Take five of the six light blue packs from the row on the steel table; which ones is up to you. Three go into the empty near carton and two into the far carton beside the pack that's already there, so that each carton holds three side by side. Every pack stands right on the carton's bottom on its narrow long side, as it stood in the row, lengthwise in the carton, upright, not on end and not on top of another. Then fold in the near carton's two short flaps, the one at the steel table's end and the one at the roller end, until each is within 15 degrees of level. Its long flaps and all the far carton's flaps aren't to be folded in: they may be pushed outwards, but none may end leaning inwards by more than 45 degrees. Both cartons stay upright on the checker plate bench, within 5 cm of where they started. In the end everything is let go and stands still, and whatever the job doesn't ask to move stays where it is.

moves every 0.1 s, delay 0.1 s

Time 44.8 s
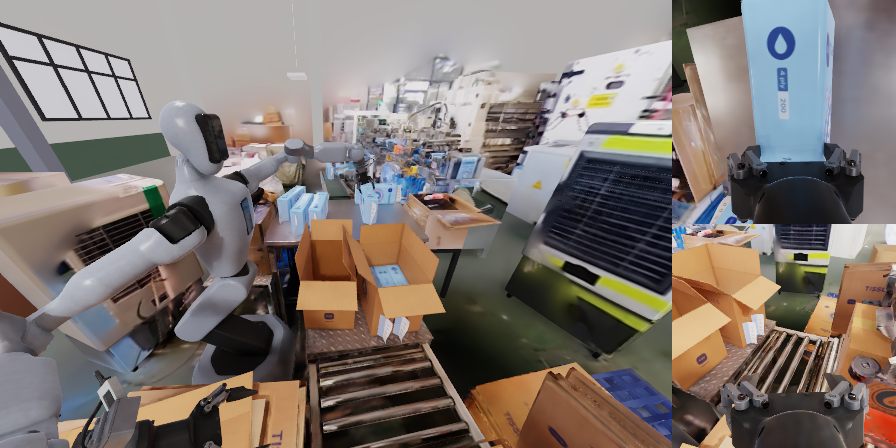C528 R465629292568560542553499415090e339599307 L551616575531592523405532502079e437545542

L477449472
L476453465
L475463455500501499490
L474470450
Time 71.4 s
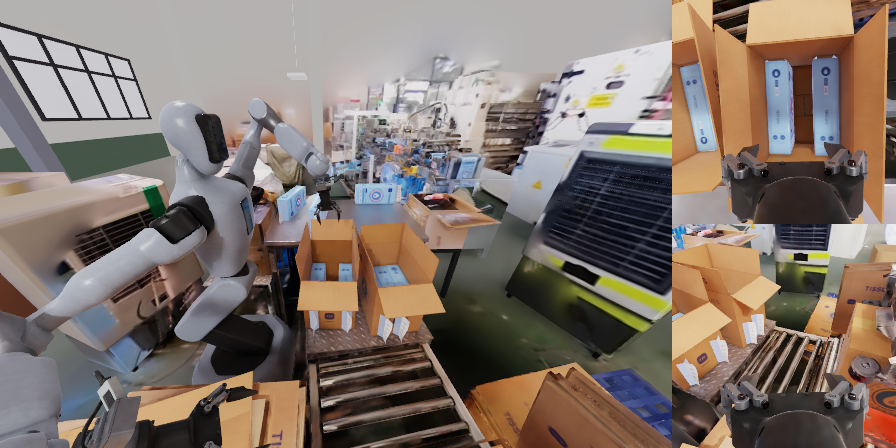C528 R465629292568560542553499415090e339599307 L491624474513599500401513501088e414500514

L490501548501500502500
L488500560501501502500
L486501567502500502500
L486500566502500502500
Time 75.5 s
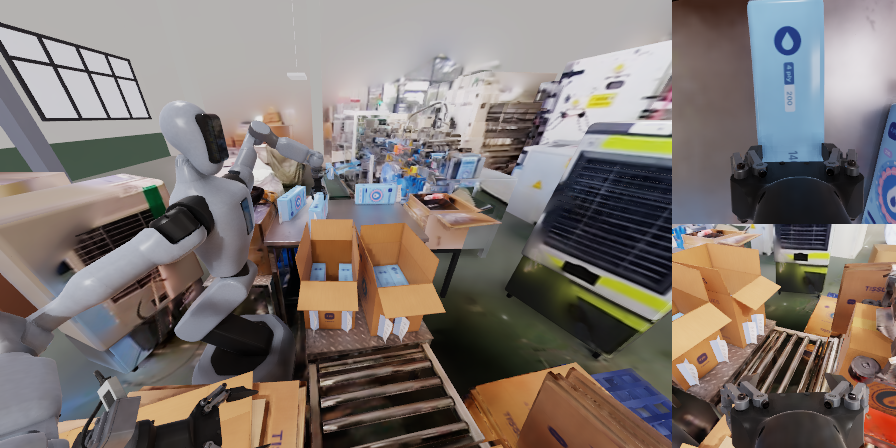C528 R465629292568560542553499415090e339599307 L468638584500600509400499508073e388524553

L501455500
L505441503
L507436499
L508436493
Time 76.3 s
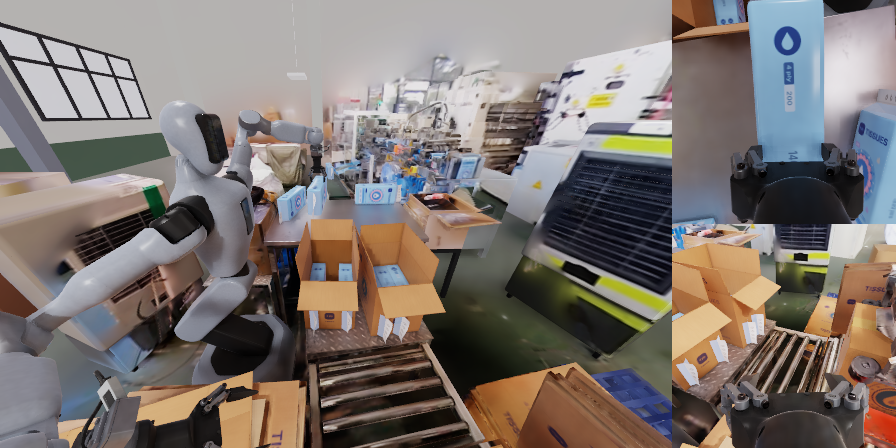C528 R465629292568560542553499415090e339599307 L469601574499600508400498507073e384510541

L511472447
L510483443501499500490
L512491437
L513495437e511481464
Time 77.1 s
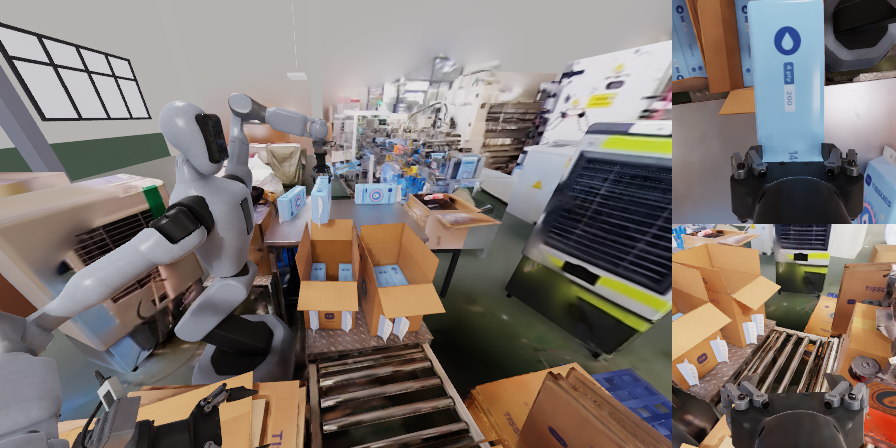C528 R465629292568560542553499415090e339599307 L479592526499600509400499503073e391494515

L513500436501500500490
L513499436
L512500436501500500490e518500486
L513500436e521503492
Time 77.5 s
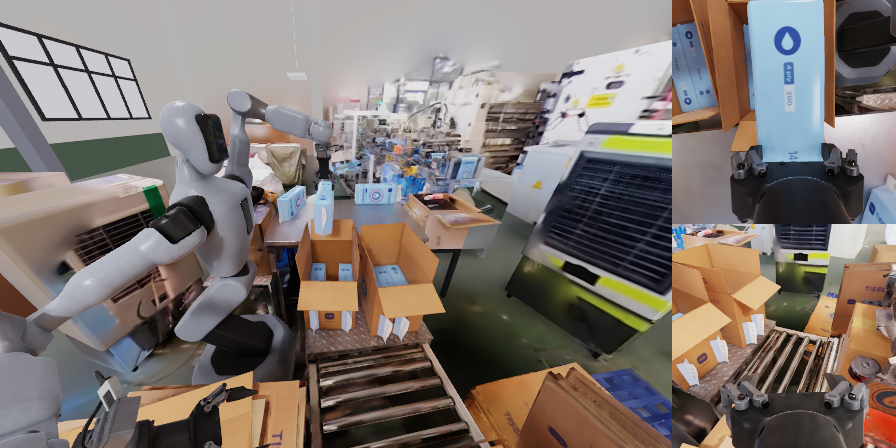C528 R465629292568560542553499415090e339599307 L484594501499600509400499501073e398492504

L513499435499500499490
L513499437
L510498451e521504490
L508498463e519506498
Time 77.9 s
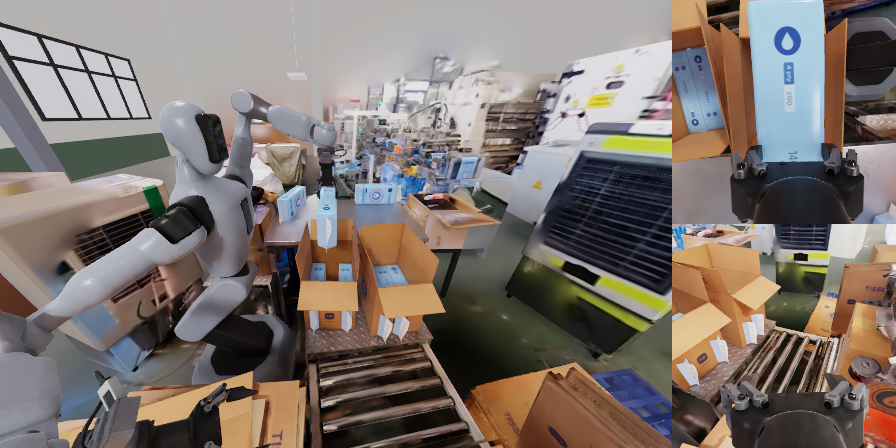C528 R465629292568560542553499415090e339599307 L489595477499600509400499500073e406492498

L505497479
L502497491
L500497498
L500497498
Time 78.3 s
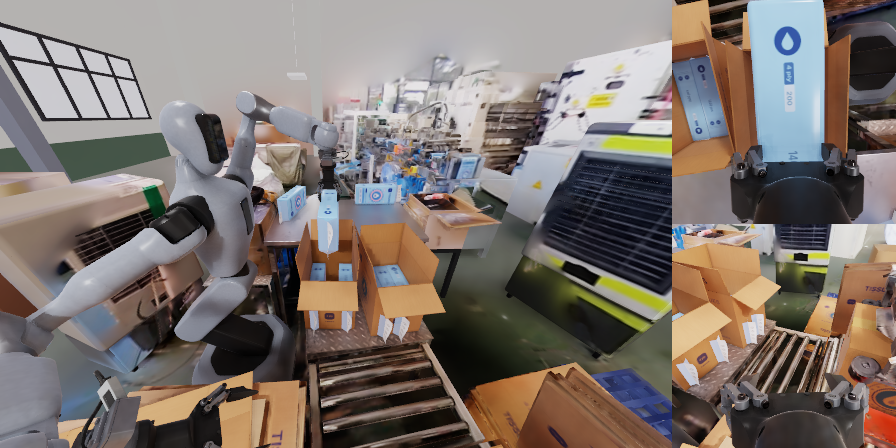C528 R465629292568560542553499415090e339599307 L490595470499600509400499501073e410494498

L500497498
L500497498
L500497498
L501497499
L501498499
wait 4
L500514500
L500529501
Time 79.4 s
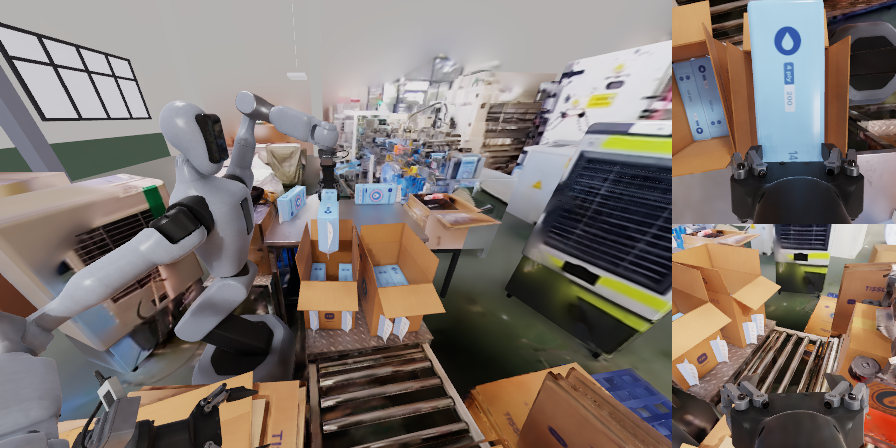C528 R465629292568560542553499415090e339599307 L491595469500600509400500501073e411494498

L496547501
L496556501e528516517
L496559502e532520517
L496559499
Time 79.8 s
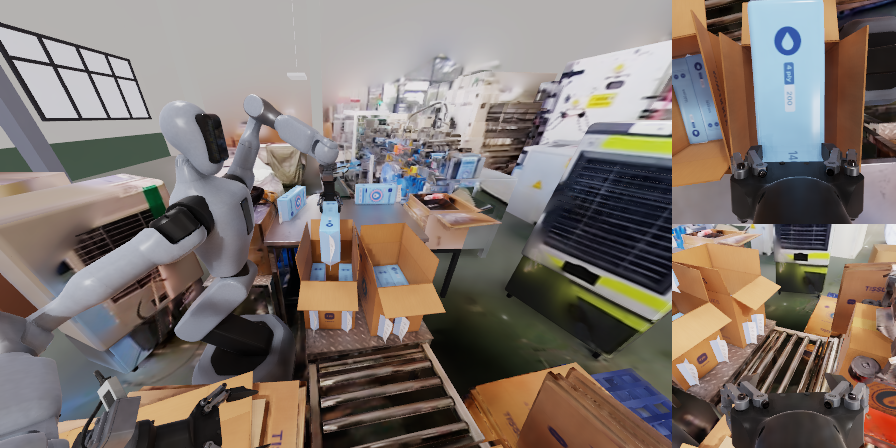C528 R465629292568560542553499415090e339599307 L492612470501600509400501500073e418498501

L495556499
L495555500
L495554501
L495553501
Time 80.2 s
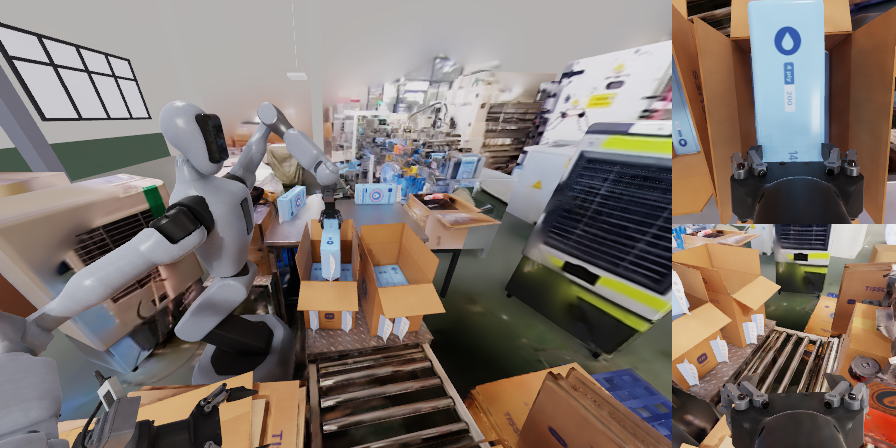C528 R465629292568560542553499415090e339599307 L492634469501600509400501501073e430505503

L494559502
L495565502
L493567502500500503490
L493565502
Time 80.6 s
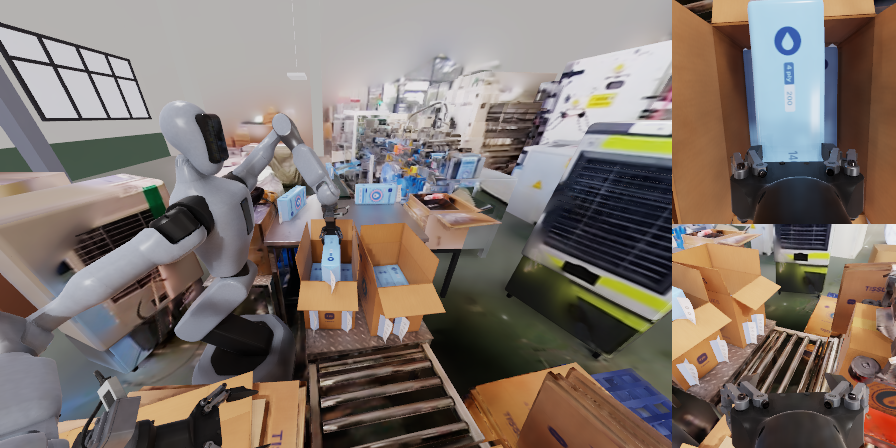C528 R465629292568560542553499415090e339599307 L492657469501600509400501501073e442516503

L495551501
L495540501
L497533500
L497533501
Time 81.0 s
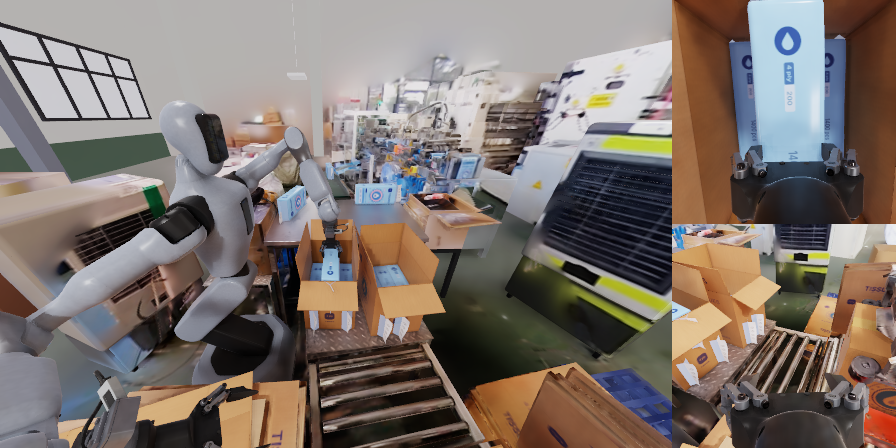C528 R465629292568560542553499415090e339599307 L492676470500600509400500501073e453529502

L496540501
L496547500
L495551501
L495551501
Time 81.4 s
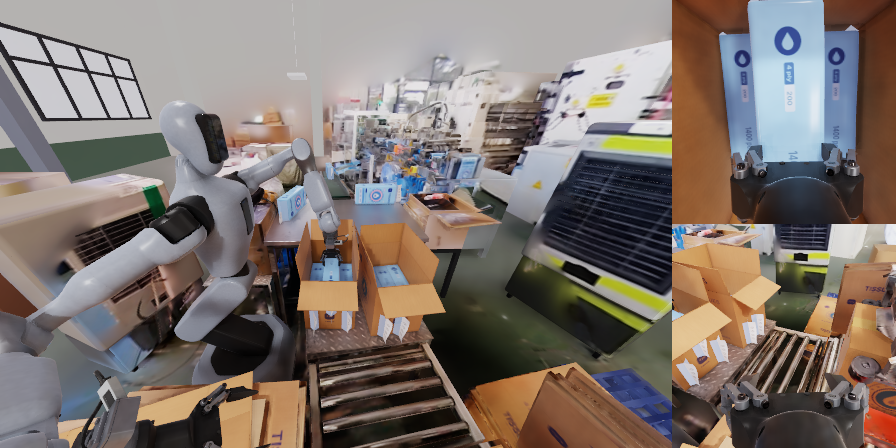C528 R465629292568560542553499415090e339599307 L492692469500600509400500501073e459541500

L496550501e514545502
L496549501e512546503
L496537500
L497526500
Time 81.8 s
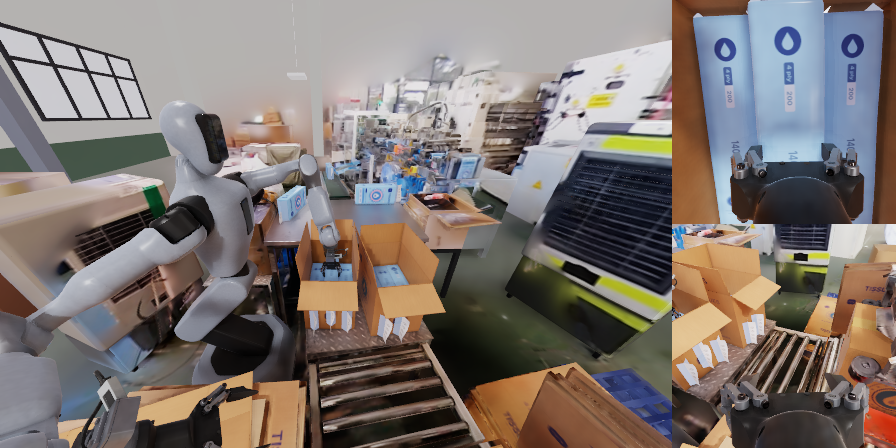C528 R465629292568560542553499415090e339599307 L491710470499600509400499501073e464556500

L498520499
L497520499
L496513500
L496506501
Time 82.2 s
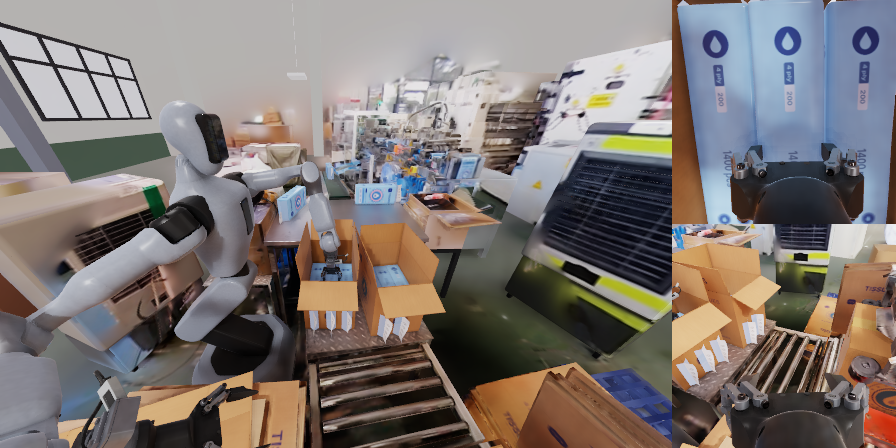C528 R465629292568560542553499415090e339599307 L492717469499600509400499501073e466563499

L497502501
L497502501
L497502501
L497502501
L497502500
L498501500
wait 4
L499501500500500500514
L499501500500500500509
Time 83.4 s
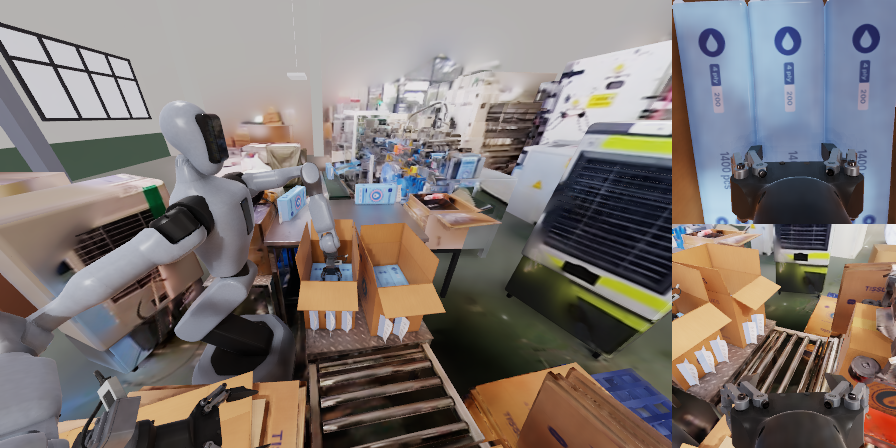C528 R465629292568560542553499415090e339599307 L491718470499600509400499501073e466564499

L499501500500500500507
hold
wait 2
L499488500
L499476500
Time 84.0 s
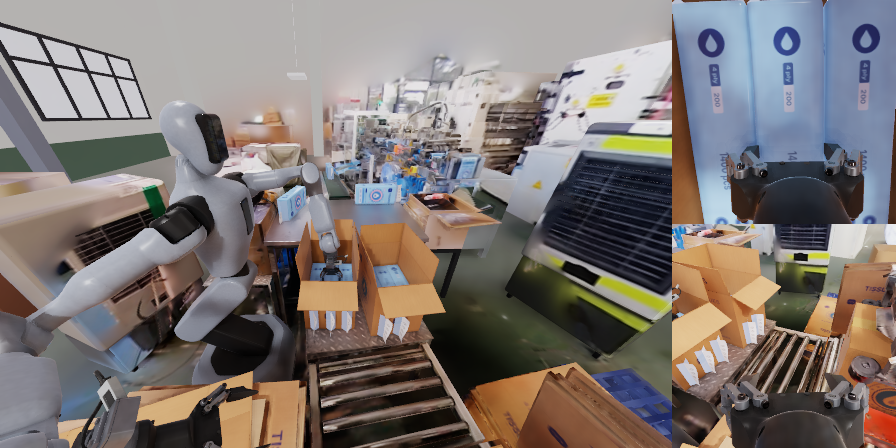C528 R465629292568560542553499415090e339598307 L491718470499600509400499501081e466563499

Re496485498 L501459500
Re495480497 L501449500
R499502499 L504439499
L503433499
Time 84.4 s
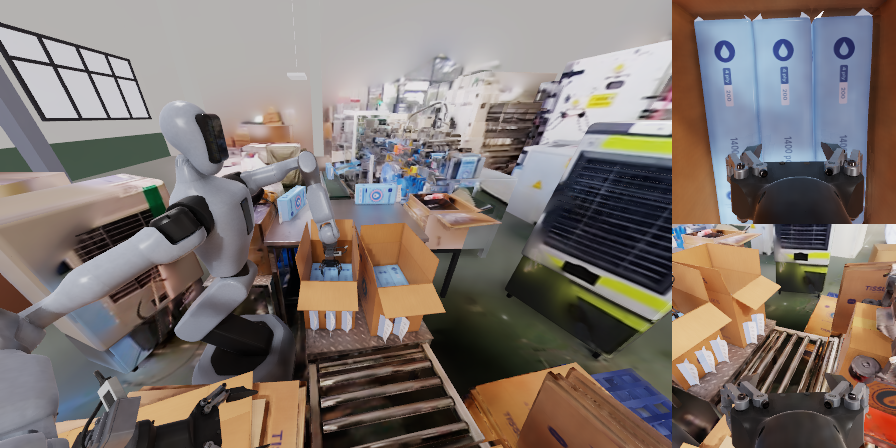C528 R465629292568561542553499415090e338595306 L490702470498600509400498501081e462550502

R504506512501498499460 L502430500498500498460
R506514523503497498460e496489500 L501430502497500498460
R510526540504494496460e496493500 L497431505493500497460
R510536549505493496460 L497432506490501495460
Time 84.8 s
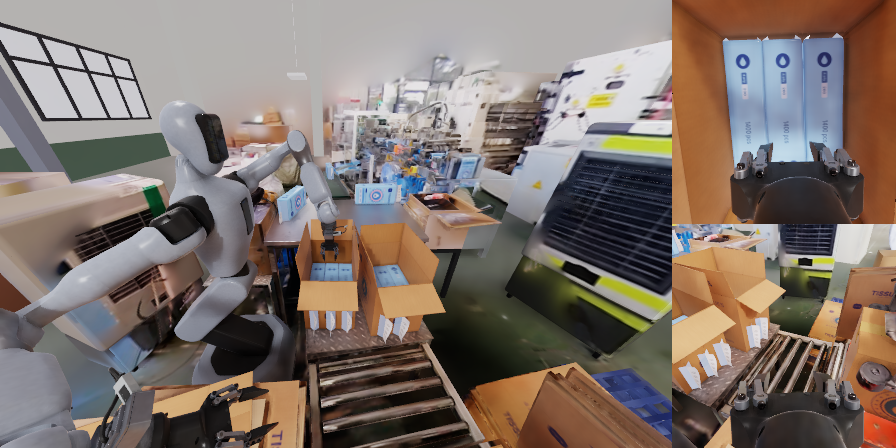C528 R468632298568557545556499417055e338594306 L489675470500600505400500501045e450530509

R512538556506492496460 L493433510488500494460
R513537556506491496464 L492433510487500494474
R513536557507491496479 L491435517486500494492
R513536556507492496494 L493438522486501494500
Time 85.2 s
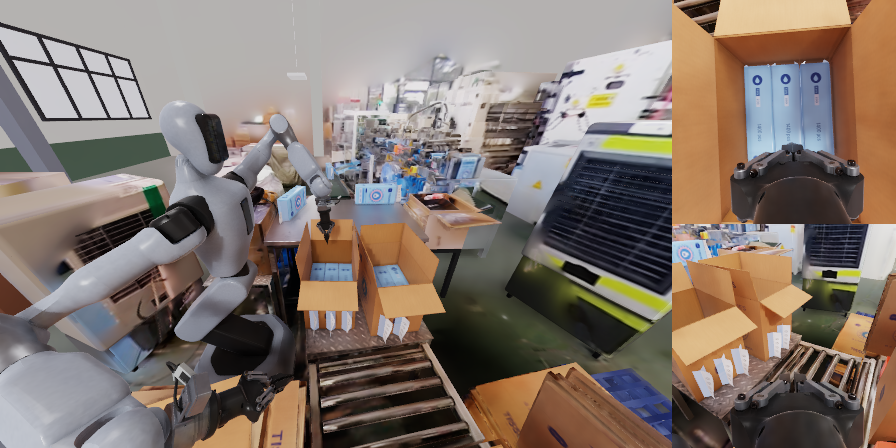C528 R473647320566549557565500424003e341597305 L486648474507599487400507502000e427516527

R513537555507492495500 L495454538488500496500
R513537556507492495500 L499467550490500497500
R512538554507493496500 L502484559493499498500
R512538553507493497500 L505493561495498498500e466532536
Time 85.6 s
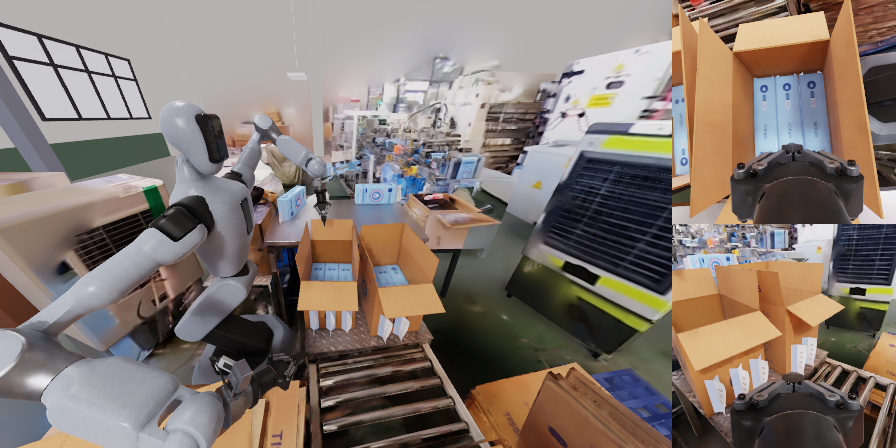C528 R479661343561539569575500434000e350602302 L483632490510595471401512503000e403518545

R512539552506493497500 L504499562495498499500e472535533
R512539551506493496500 L506499560494499499500
R512538552507494496500 L506498562495499500500
R513536552507495497500 L505499563495498500500
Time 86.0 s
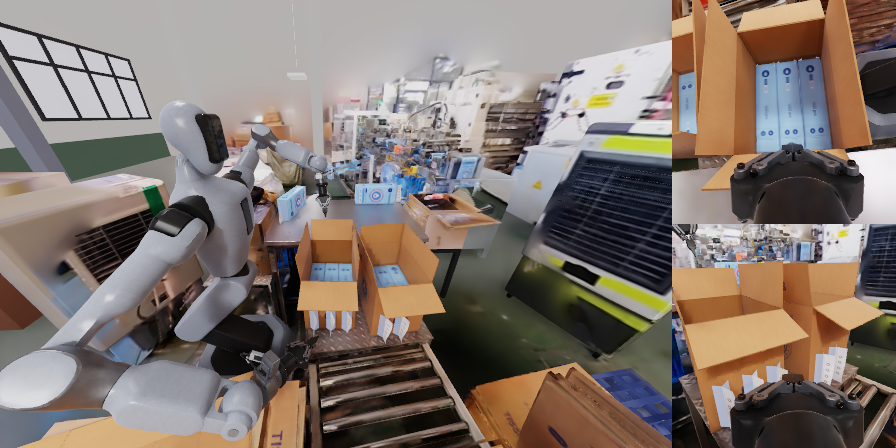C528 R485677365554530579583500444000e365612301 L484631514510593464401512503000e392530557

R511527550507496497500 L505506558496498499500e491529516
R508520548506497497500 L505514553496498499500e497529514
R504513544504499498500 L504525529497499499500
R501507542504501499500 L502535511
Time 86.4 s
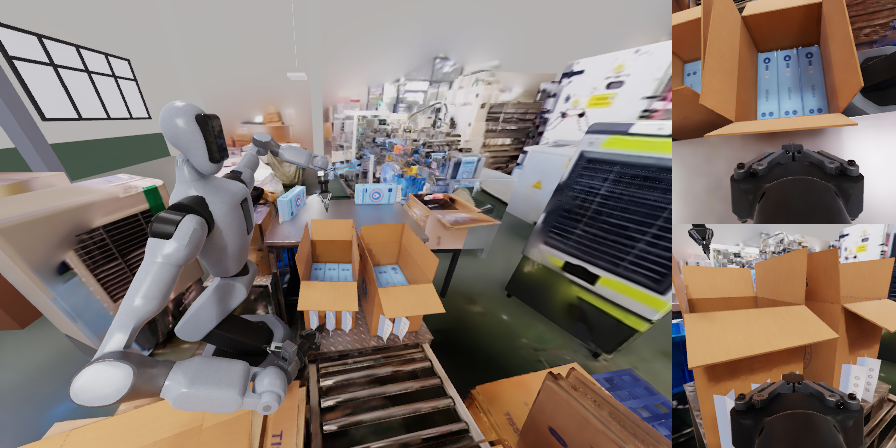C528 R489687387549522585587499450000e372631311 L485636534511590458401513502000e389540562

R499502536504502500500 L500534497
R498501533504502501500 L499531495
R498501516502502501500 L500517496
R497501504 L499505498
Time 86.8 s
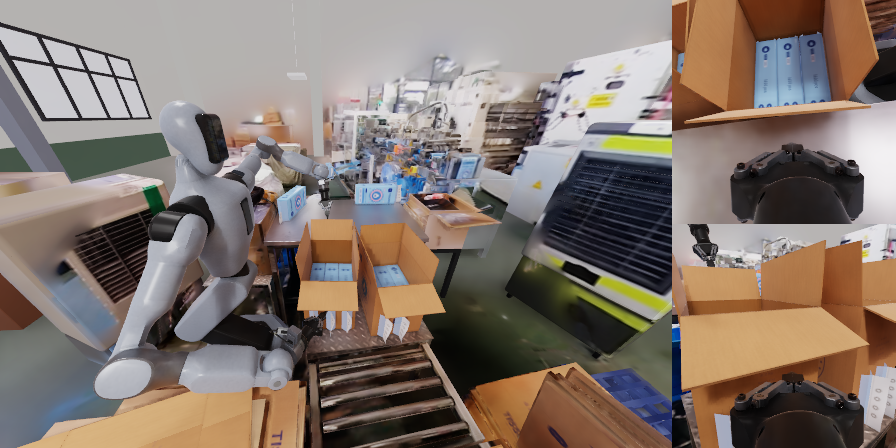C528 R489688402549519585587499451000e373638317 L485648535511590458401513501000e392544563

R498502496 L502498500
R498502496
R498502496
R498501497 L501499500
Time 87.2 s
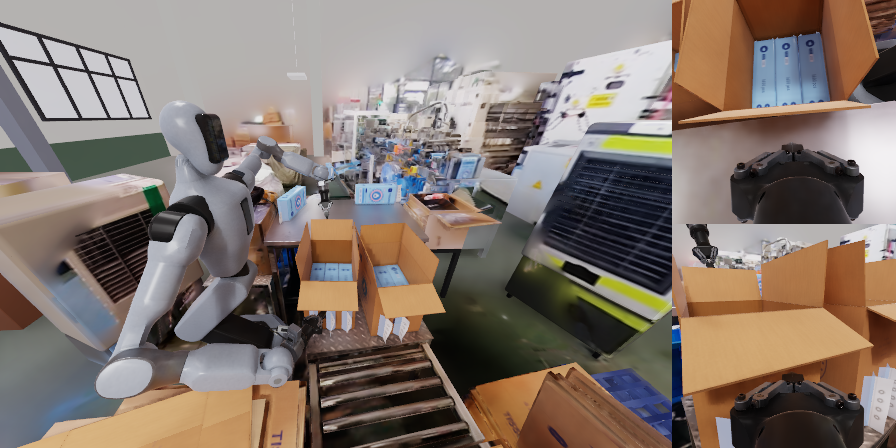C528 R489688402549519585587500450000e373638318 L485649534511590458401512501000e393545563

R499500498
hold
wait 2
R500487499 L500497488
R500474498 L500494475
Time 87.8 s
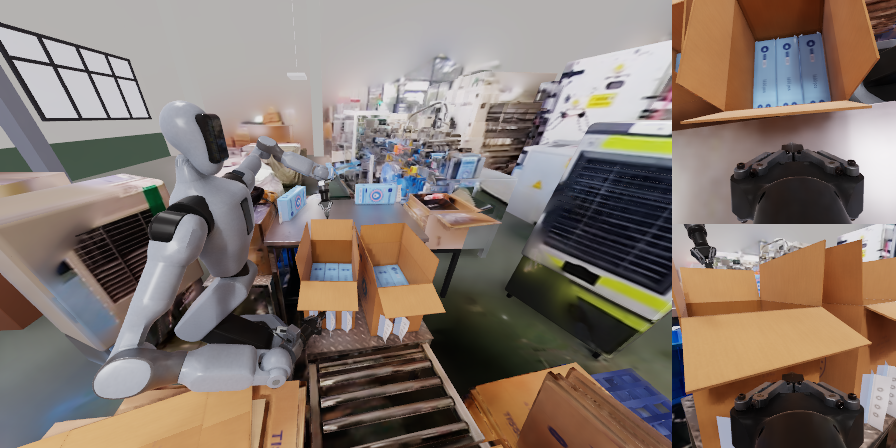C528 R489687402550519585586500449000e372637317 L485649534511590458401513501000e393544563

R500457497498500500500 L499492461
R499448498497499501500 L499491454
R499442507496499502500 L497495450
R500444514495499502500 L497500450
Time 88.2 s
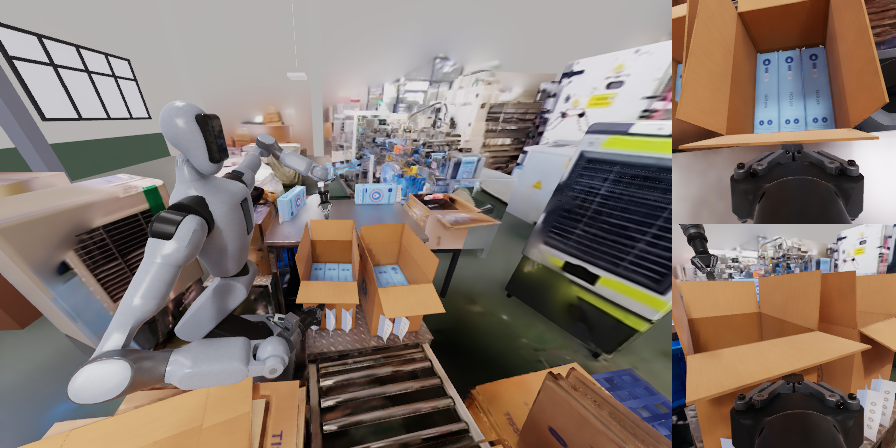C528 R489671400550523584586501449000e370630311 L485646519512590458401513500000e394541562

R498447528493499503500 L496510454505500501500e518493493
R499453535491499505500 L496516458510500501500e525489489
R497460546489498505500 L495521461510501501500
R499470550487498506500 L494525466510500501500
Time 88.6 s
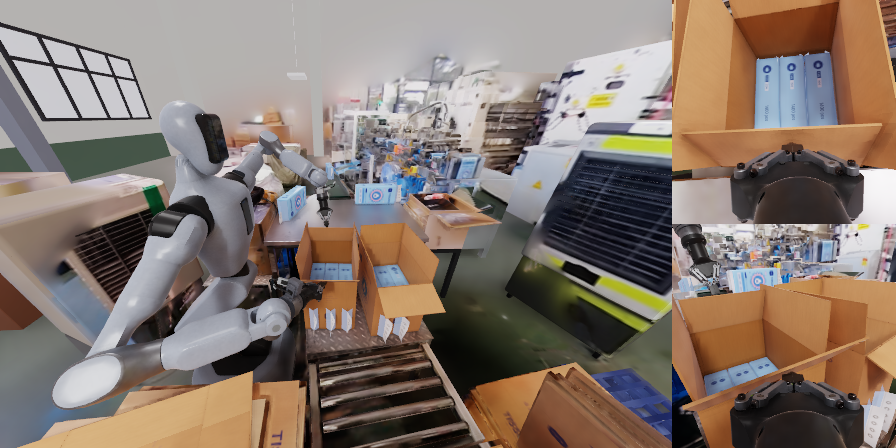C528 R490653410548537579585501448000e376624306 L486650502513593467401514500000e401537558

R497481553487498507500 L493529474507500501500
R499489551486498507500e594452482 L494530478503501502500
R498503545485497507500e605419478 L495529485
R499518534481499509500e607410494 L497527488
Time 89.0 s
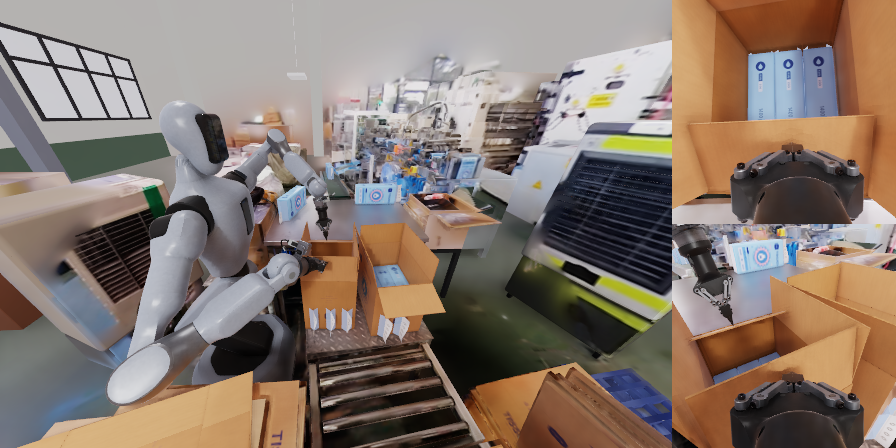C528 R490645430542554573586502449000e403620307 L485660492513596474401513500000e413535553

R500529530480500510500e602415513 L498516494e510509500
R502535526478500510500e596422530 L498506498e502506502
R503540520480500508500e578442537
R504538514484499505500e554464537
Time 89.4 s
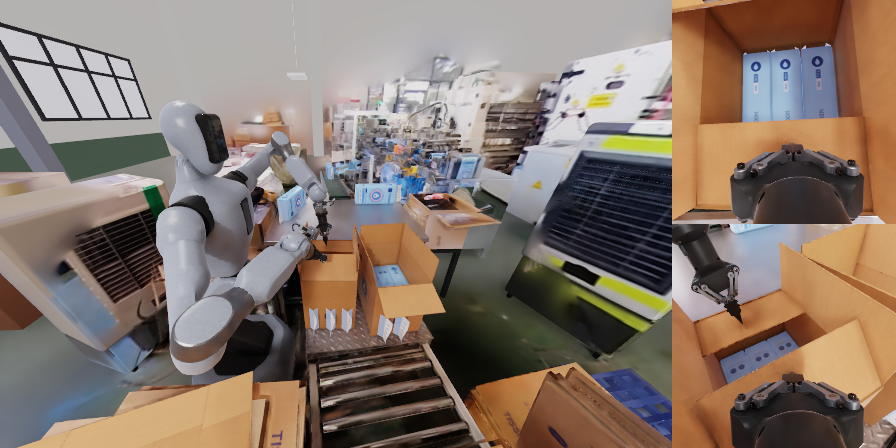C528 R489654443533572560586503449000e435597310 L484665489512596474401513501000e418538552

R503533509489500504500
R503527509492500504500
R501516505496500503500
R503505500
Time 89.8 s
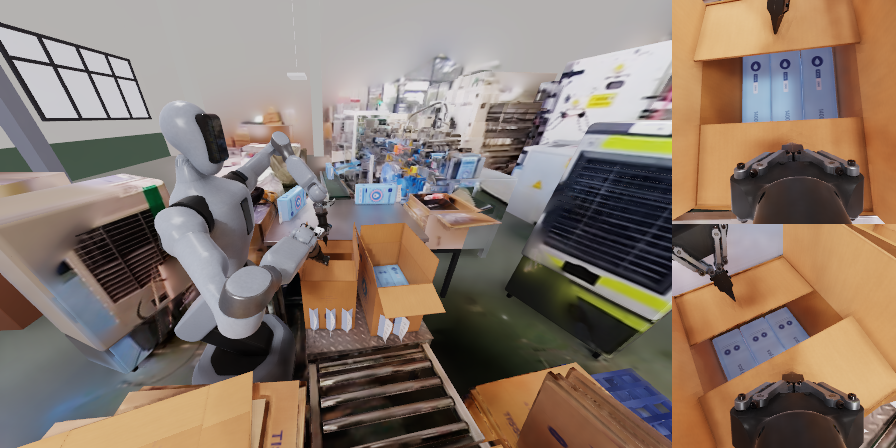C528 R489666448528582550586501449000e450589322 L484666489512596474401512501000e418538552

R502501498
hold
hold
hold
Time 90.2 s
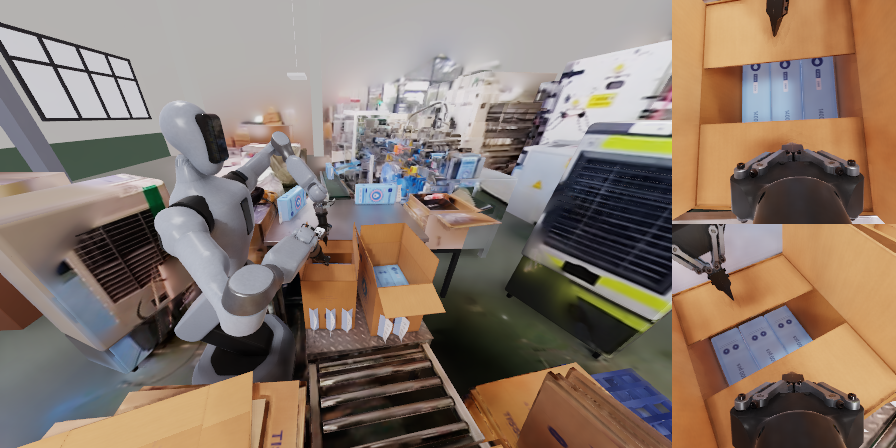C528 R489666448528582549586501449000e451588322 L484666490512596474401512501000e417537552

R497491495 L500488501500500500540
R494480491 L500476503500500500540
R492465483e489462483 L502458504500500499540
R490456476500499498500e481452477 L501447505500500499540
R493459463503499496540 L503439505500500498540e466491508
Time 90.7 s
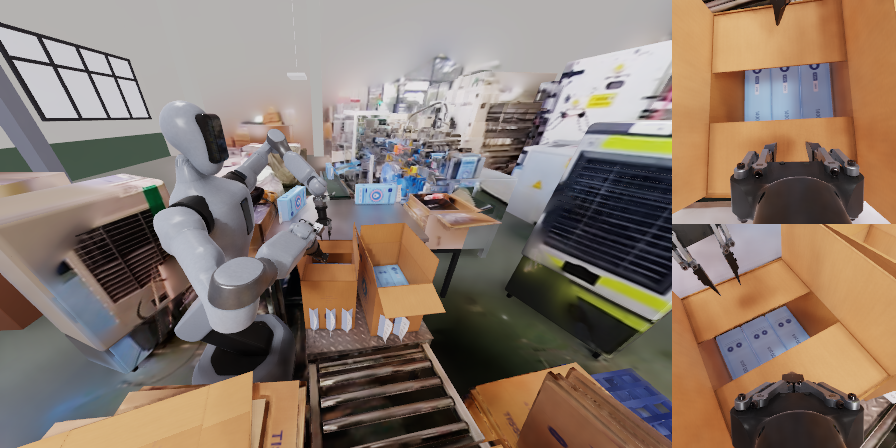C528 R487657442528583549586501449000e446580317 L484654491511596475401511501046e411534553

R494469453505499497540 L503438506500500498537e468494508
R497480444505501498540 L504438504499500498521
R500483444505501496540e430494462 L505439505499500498509
R500486445505501496540e430498470 L505452505
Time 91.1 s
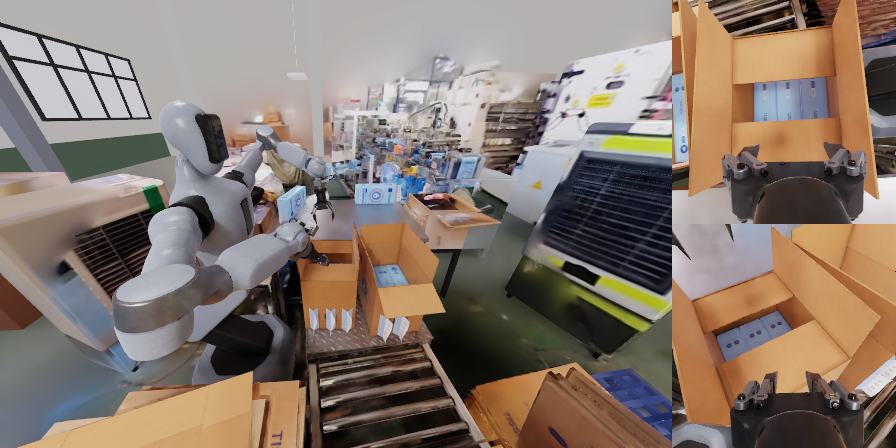C528 R486644423532577555586500449045e425572301 L483630493511596474401511501088e400531555

R501487447506500497538 L505463504
R501489458505500498523 L502481501
R503492466503502498510 L502492500
R501495485
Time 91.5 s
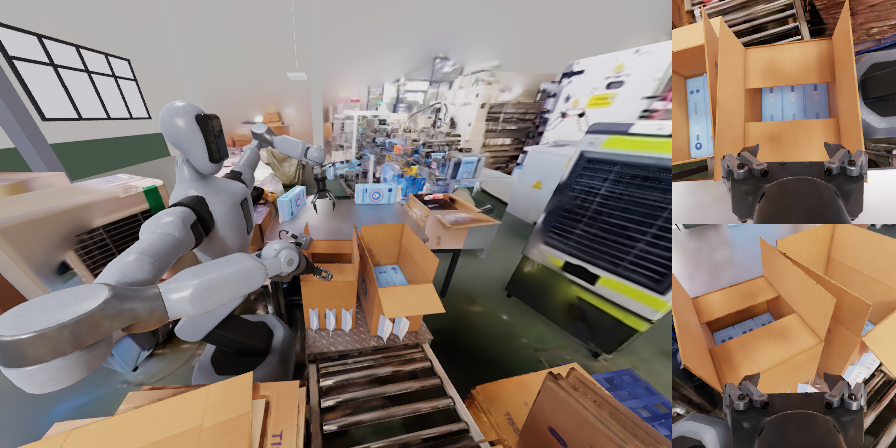C528 R486640403535572560586501450088e401573292 L484619495512596474401513500089e395528555

R501499495
hold
hold
hold
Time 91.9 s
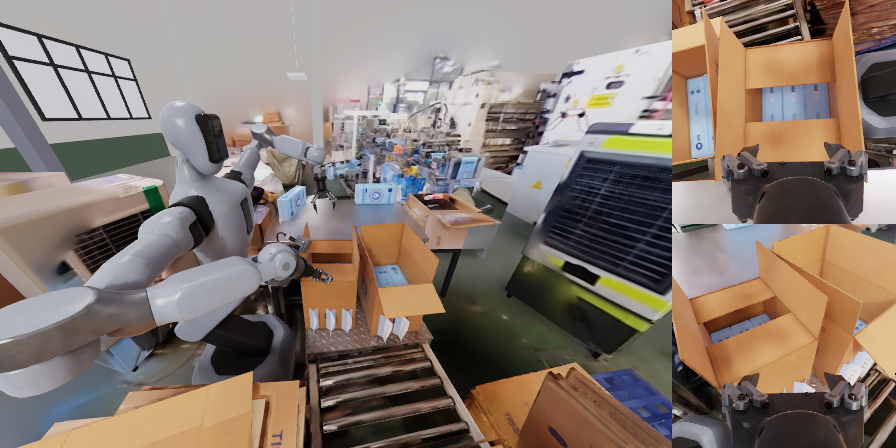C528 R487639400536571560586500449089e397573291 L484618495512596474401513501089e395528555

hold
hold
hold
hold
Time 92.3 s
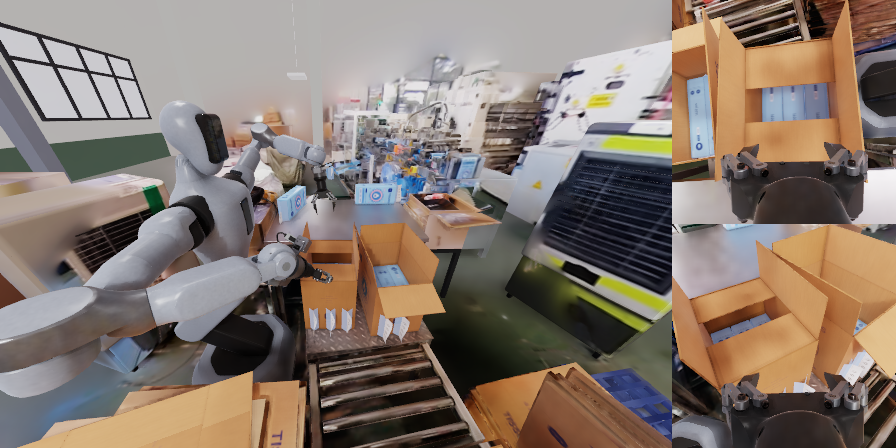C528 R487639400536571560586500449089e397573291 L484618495512596474401513501089e395528555

hold
hold
hold
hold
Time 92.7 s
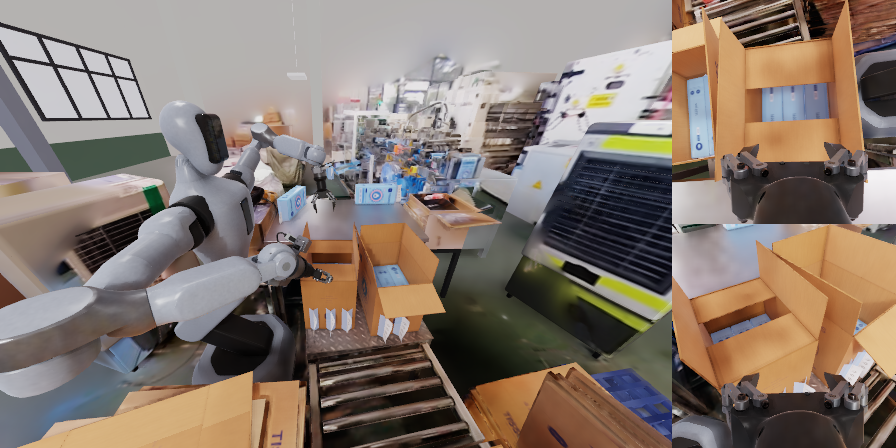C528 R487639400536571560586500449089e397573291 L484618495512596474401513501089e395528555

hold
hold
hold
hold
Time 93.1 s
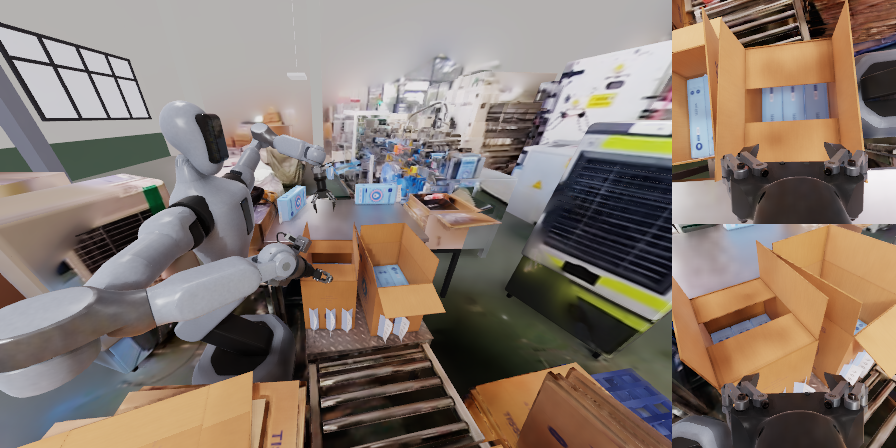C528 R487639400536571560586500449089e397573291 L484618495512596474401513501089e395528555

done
